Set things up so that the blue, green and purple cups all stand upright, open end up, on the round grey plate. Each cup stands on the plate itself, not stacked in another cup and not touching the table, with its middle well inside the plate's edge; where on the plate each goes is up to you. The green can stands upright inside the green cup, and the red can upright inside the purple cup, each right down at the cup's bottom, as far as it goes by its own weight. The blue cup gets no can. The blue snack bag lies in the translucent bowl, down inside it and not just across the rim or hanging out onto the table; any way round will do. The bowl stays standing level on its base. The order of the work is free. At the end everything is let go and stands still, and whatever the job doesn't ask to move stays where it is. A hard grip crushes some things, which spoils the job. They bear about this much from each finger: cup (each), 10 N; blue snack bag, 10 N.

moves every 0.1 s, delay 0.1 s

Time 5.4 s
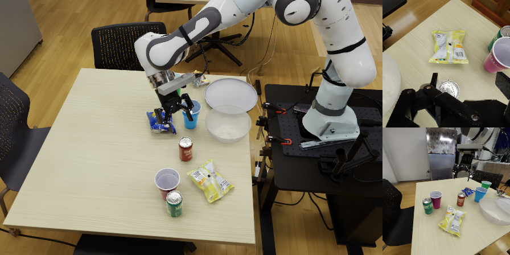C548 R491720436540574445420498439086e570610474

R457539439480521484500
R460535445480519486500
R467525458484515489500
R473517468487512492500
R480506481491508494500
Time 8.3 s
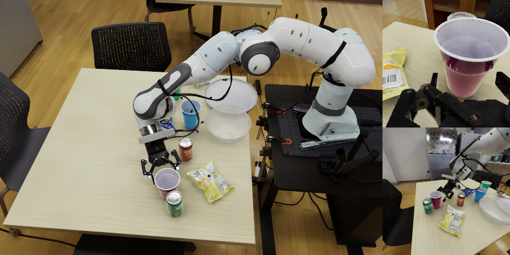C548 R479756404533547418407502463086e554652472

R508507480503500504500
R509505482503500503500
R508505490503500503500
R506505498503499502500
R504503502503499502495
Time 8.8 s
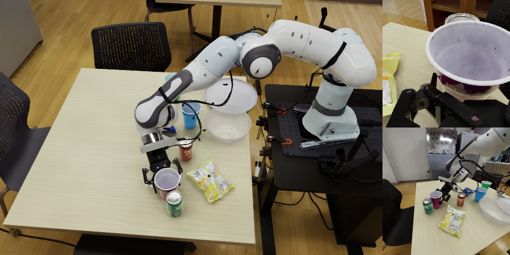C548 R481757398533547419407501463086e554653469

R503503504502499502495
R503503504502499502495
R503503504502499502500
R503503504502499502500
R503503504502499502500
R503503504502499502500
R503502503502499502500
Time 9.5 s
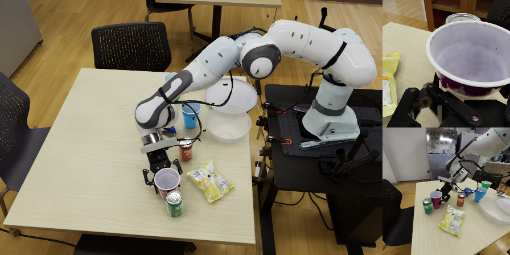C548 R481758398533548419407501463080e554653469

R503502502
R503500501
R504487501502500500500
R505474502501501499500
R504466502
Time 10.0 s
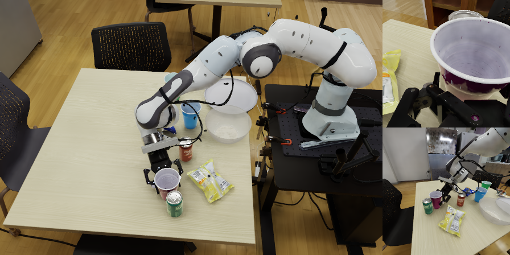C548 R482757399533549419407500462080e554650469

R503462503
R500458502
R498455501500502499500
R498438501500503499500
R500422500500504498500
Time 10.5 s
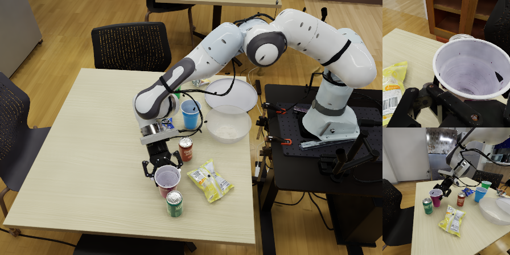C548 R481743399532551420408498461080e557636470

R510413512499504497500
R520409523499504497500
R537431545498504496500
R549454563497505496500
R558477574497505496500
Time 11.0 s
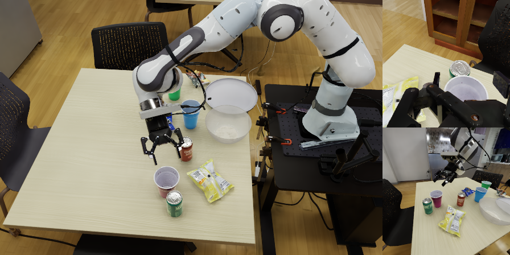C548 R485717410529553421406499465080e565616475

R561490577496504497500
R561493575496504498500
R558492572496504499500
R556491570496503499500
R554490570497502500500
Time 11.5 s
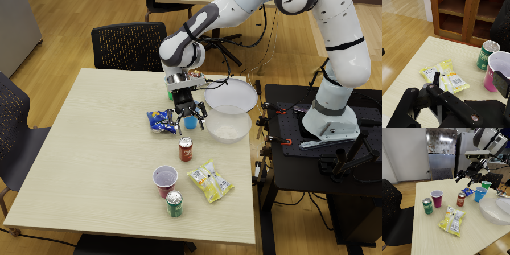C548 R507718441526552418404501470080e577602485

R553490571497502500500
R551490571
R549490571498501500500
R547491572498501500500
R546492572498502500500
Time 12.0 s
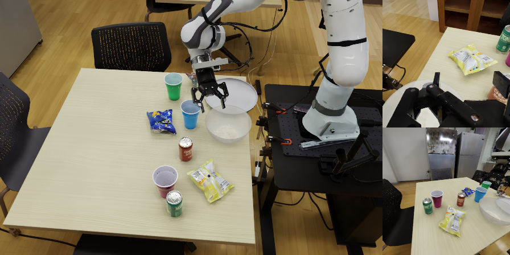C548 R528719470523551417404501474080e587596493

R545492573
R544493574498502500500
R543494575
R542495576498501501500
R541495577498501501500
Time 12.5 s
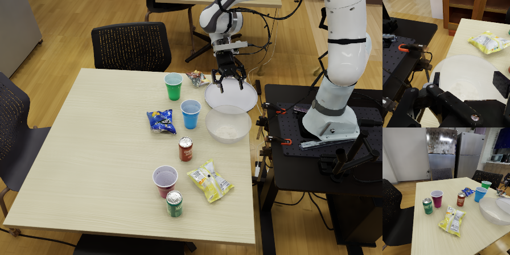C548 R549719499520551416403501478080e593595502

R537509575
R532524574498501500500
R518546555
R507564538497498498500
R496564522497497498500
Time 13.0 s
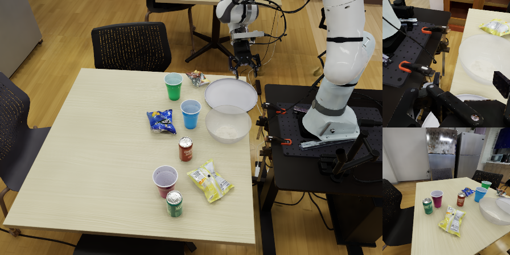C548 R565726520514552415402499483080e595599511

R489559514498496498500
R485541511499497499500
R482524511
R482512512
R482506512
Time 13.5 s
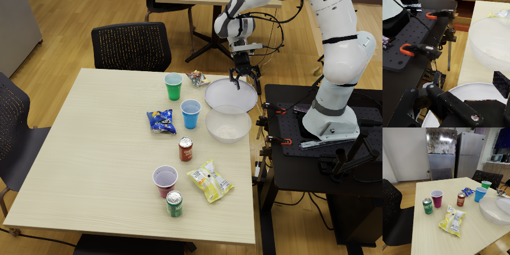C548 R566740521518550415402501479080e588609517

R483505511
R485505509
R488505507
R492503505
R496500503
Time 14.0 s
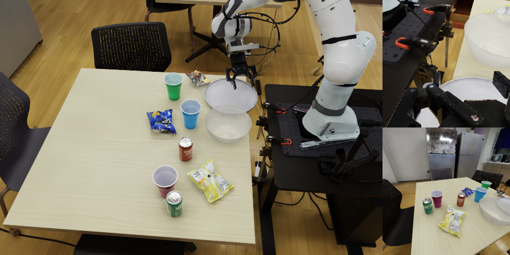C548 R562742523518551416402499478080e587611518

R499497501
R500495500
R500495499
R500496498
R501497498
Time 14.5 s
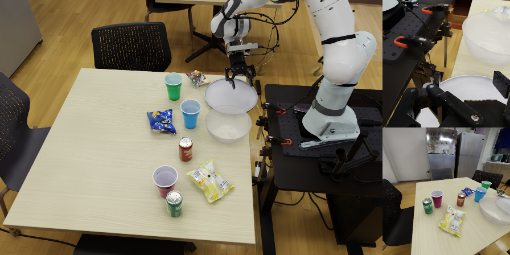C548 R562741524518550415402500479080e587612519

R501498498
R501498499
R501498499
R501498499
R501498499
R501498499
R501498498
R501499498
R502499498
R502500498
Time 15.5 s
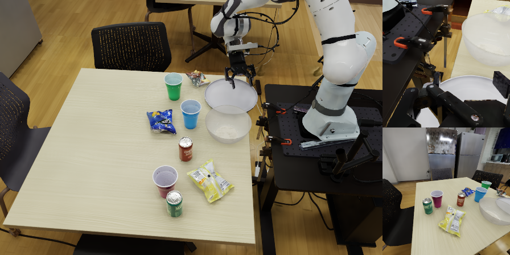C548 R562741524518550415402500480080e587612519

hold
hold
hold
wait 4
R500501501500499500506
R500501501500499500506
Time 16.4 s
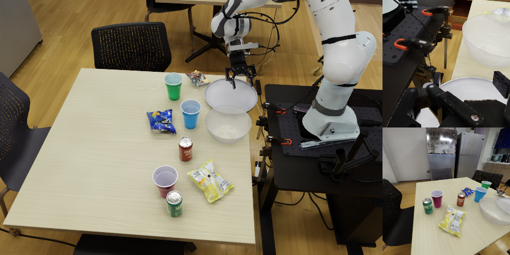C548 R562741523518549415402500480081e587612519

R500501501500499500505
R500501502
R500501502
R500501502
R500501502
R500501502
R500501502
R500501502
R498487510
R497473517
R484459509
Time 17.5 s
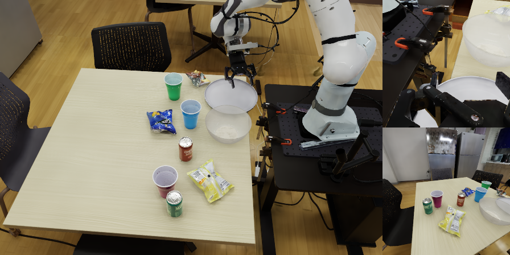C548 R561739525519550416402500478086e587611518

R472449497
R458461468
R448476442499499499500
R443491422
R444501413
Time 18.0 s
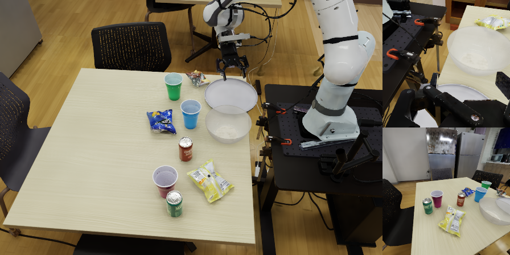C548 R546727517520550416403499476086e587607512

R446506413500500499500
R447506417
R447504420
R447504422500503499500
R447505423500502499500
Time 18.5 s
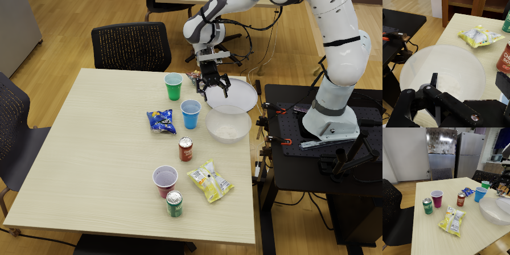C548 R525729485523550417404499473086e579607501

R445507423
R442509424
R439511424499502499500
R438512425
R436513425498501499500
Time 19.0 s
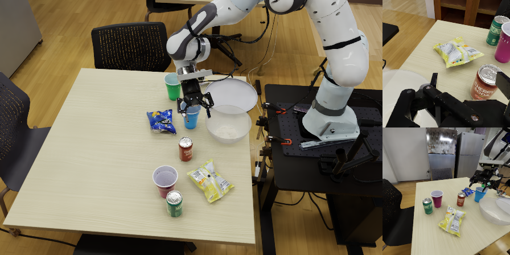C548 R506730455524551418404499471086e572610491

R435514425
R434514425498501498500
R437514429
R440514433498502498500
R450513447498502499500
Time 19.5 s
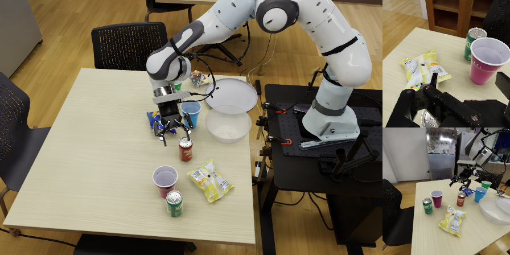C548 R486731427527552419405500469086e563621482

R459512460497502499500
R472511478497503499500
R481509490497503498500
R488507498497503498500
R493505499498503498500
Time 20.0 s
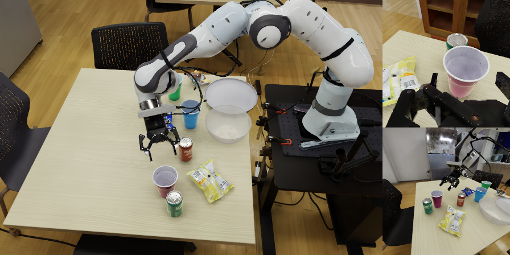C548 R476734417526552419405499469086e559630477

R496503499498502498500
R497502499498502497500
R498502498498502498500
R499502499497501498500
hold
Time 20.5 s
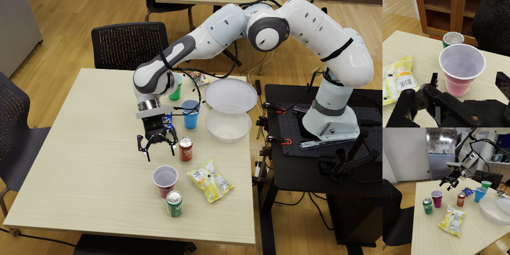C548 R475735417525551418404500471086e558632478

hold
R501497500
R501497500
R501497499
R501498499
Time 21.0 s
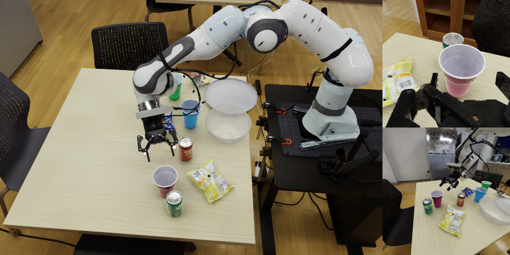C548 R475735417526549417404500471086e557634478

hold
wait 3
R499516498501500501500
R496532496502499502500
R496546491501500502500
R496556487
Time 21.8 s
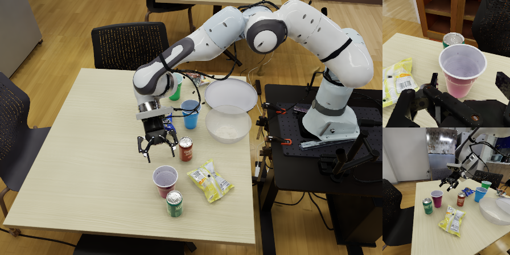C548 R476738416526549417404501471086e557637478

R496556482501500503500
R496551479500501504500
R496542476501501504500
R496534475501501504500
R500523476502501504500
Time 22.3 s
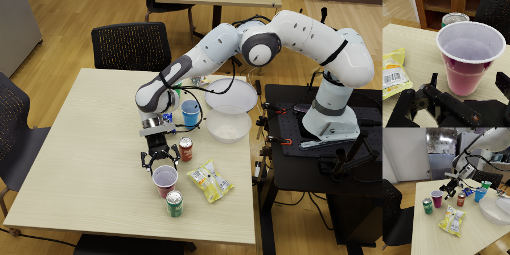C548 R478754409526547416404502471086e555647475

R504515477502501504500
R505510479503501503500
R507508480503501503500
R506508488503500503500
R504507496503499502500
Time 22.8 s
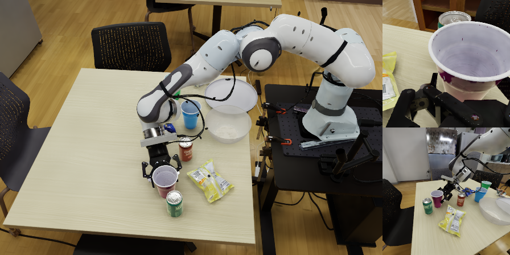C548 R479756401526548416404501472086e554649472

R503506501502499502494
R501506503502499502494
R501506503502499502500
R501506503502499502500
R501506503502499502500
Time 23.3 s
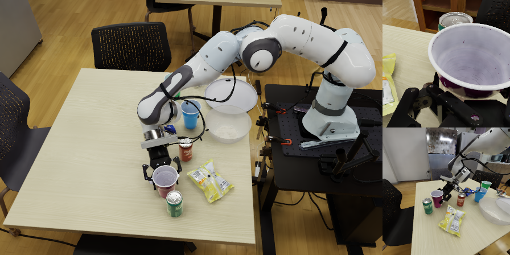C548 R479757401526548416404501471080e554649472

R501506503502499502500
R501506503502499502500
R502505502502499502500
R502505501
R502504500
R502503499
R502501499
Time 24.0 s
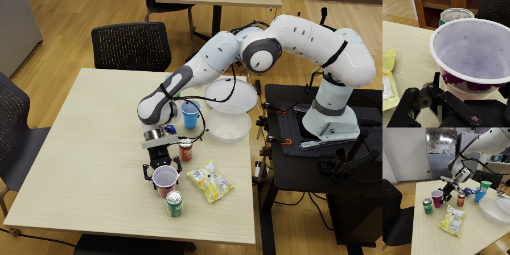C548 R479758401526549417404500470080e554649471

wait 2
R500498502
R500498502
R500498501
R500498501
R500497500
R500497500
R500498500
hold
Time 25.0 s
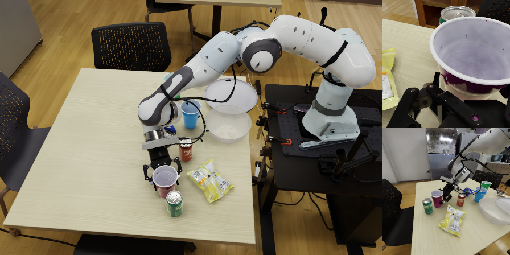C548 R479758401526550417405500470080e554648471

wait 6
R501490501500501499500
R502481501499502499500
R503475501
R503471501499501498500
R502469500
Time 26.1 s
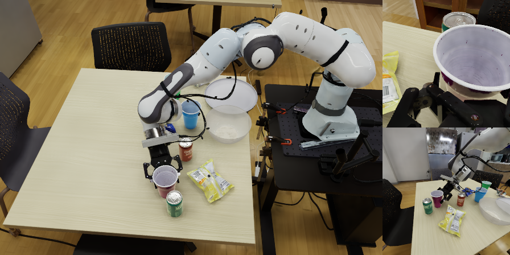C548 R480754402526550418405500470080e555644472

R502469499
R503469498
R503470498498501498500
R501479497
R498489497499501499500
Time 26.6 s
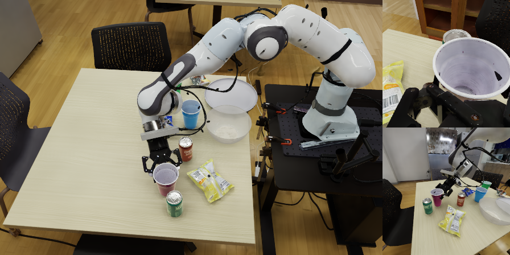C548 R480745403525551418405499470080e556637472

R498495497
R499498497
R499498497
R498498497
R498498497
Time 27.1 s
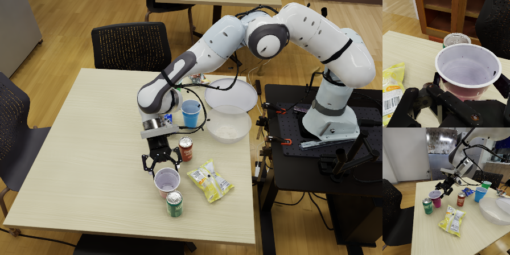C548 R480744403525551418405499470080e557636472

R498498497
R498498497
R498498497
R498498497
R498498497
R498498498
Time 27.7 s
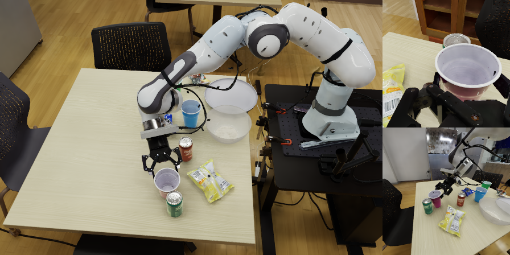C548 R480744402525551418404500471080e557636472

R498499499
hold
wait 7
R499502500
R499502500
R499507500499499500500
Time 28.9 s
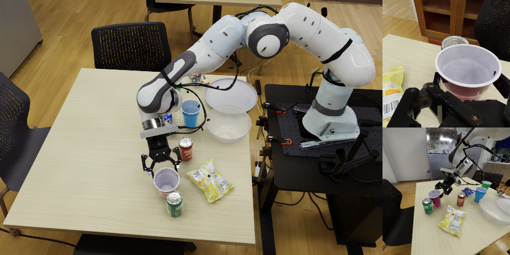C548 R479743402525550417404500471080e556636472

R498511500499498500500
R497515500499498501506
R496518500500499501506
R497520500501499502505
R498519500
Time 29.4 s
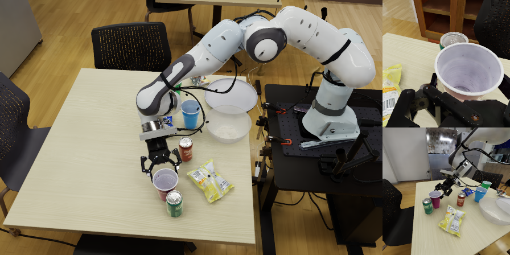C548 R479747402526549416404501471086e555640472

R499513498497499501500
R499507497492500500500
R499506497488500499500
R499506499485500499500
R498508501485500499500
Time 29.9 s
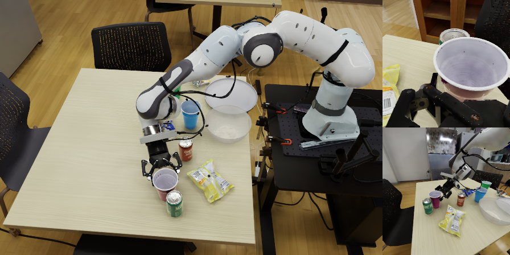C548 R479750400527541413404501471086e554647474

R498509501486500499500
R497508500490500500500
R497507499494500500500
R497505498496500501500
R498503498
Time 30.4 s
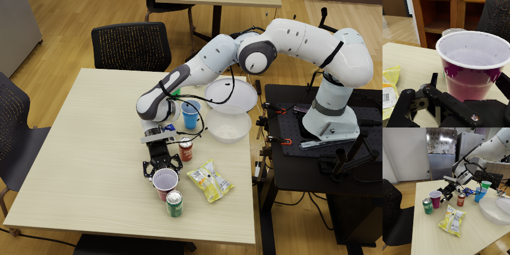C548 R480753401528529408404501471086e554657477

R500502499500499501500
R502503501502499501500
R502503501
R502503501
R502503501
R502503501
R502503501
R502503501
R502503501
R502503501
R502502501
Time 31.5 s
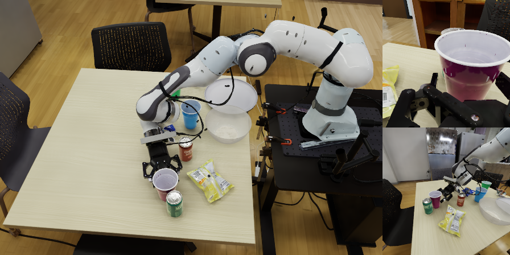C548 R480753401528529408404501471086e554658477

R502501500
hold
hold
hold
hold
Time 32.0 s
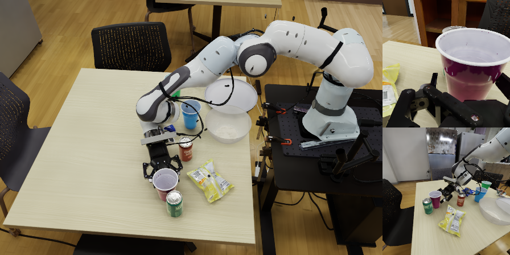C548 R480753401528530409404501470086e554658476

hold
R502500501
hold
hold
hold
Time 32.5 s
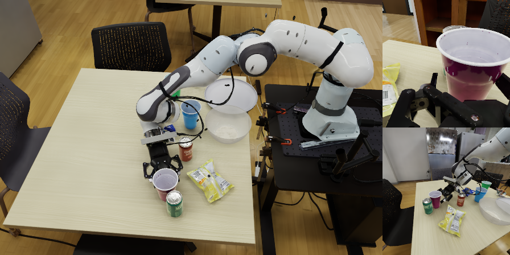C548 R480754401528531409405501470086e554657476

hold
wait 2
R499499494500501501500
R499499489
R500494487500502500500
R500490486
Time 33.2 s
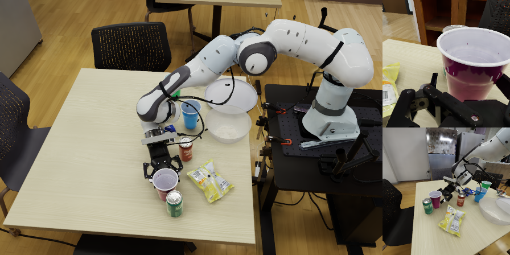C548 R480754400528532409404500471086e554656476

R500485489
R499481493498502499500
R498486496498501499500
R497492497
R497496497498500499495
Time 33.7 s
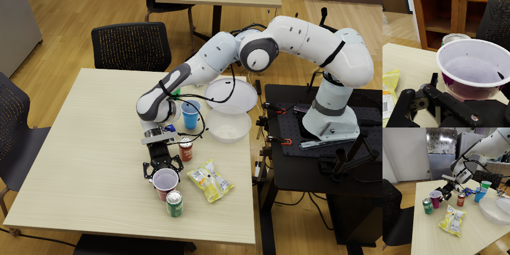C548 R480750398528532410405500470086e554652476

R498498497498500499495
R498499497
R498499497
R498499497
R498498497
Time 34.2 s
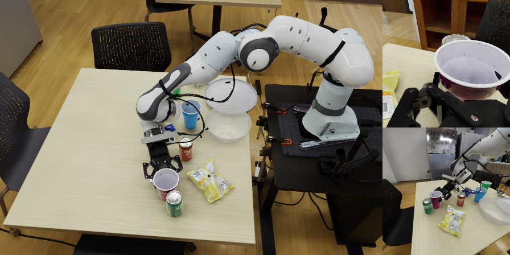C548 R480750398528532410405500470081e554652476

R498499497
R498499497
R497499498
R497500498
R498493499499502498500
R500485499499502498500
R501480500
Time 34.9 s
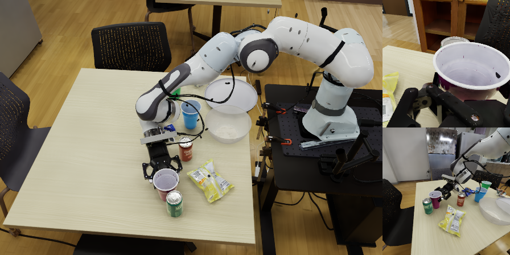C548 R480749397528530409404500471081e554653475

R502476502
R504473504
R506472505
R507480505
R507489505502499500500
